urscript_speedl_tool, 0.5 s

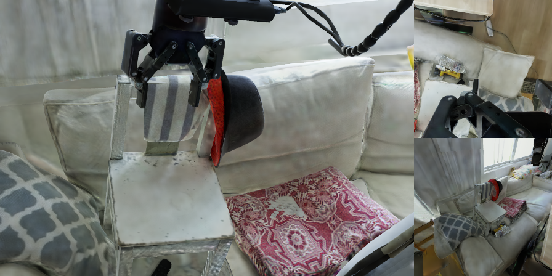R -57 428 600, -17 94 -29, -86 -29 -42, 80. Camera 1153, 0 63 77, 100 0 0

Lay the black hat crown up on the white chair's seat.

speedl(in_tool([-0.055, -0.106, 0.006, -0.10, -0.17, -0.04]), a=5)
rq_move(56)
